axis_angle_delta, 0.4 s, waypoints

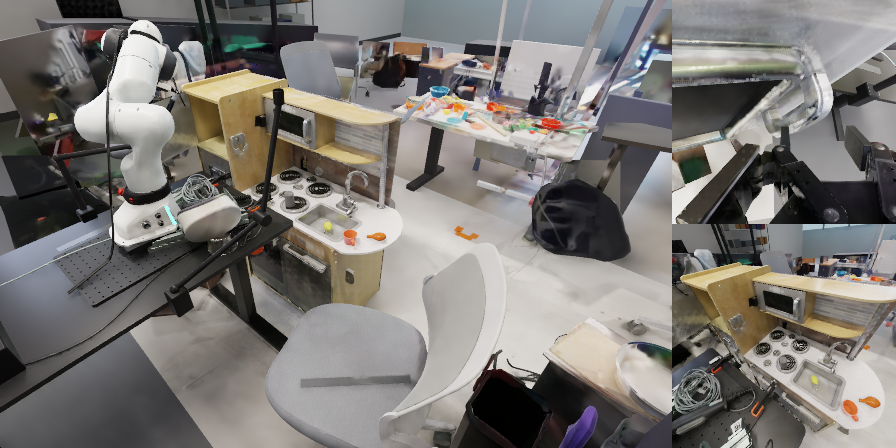R 220 494 338, -41 -65 -64, -86 4 51, 52. Camera -317 -1081 903, 60 54 -60, 67 -74 1

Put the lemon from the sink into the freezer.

position: 1.9 2.8 8.5; rotation: 0.08 -0.35 -0.94 19.3; gripper: 5.2
